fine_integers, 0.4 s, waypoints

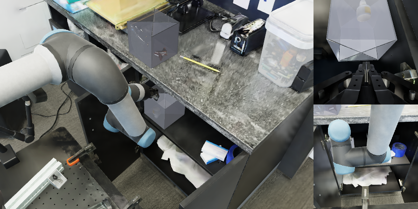R 758 298 220, 77 22 -60, -21 97 9, 1. Camera 156 -459 1179, 43 52 -74, 78 -63 0
75761,29771,21955,-1905,22087,2157,112

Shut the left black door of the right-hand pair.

75878,29952,22321,-1860,22088,2174,41
